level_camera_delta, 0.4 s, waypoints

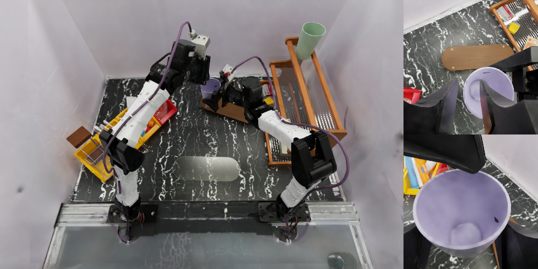R 15 692 595, -84 11 53, 53 0 85, 72. L -4 613 617, 48 50 73, 87 -12 -49, 26. Camera 947, -2 86 50, 100 2 0

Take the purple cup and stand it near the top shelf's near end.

R614447481460538527459 L390514487484438495501
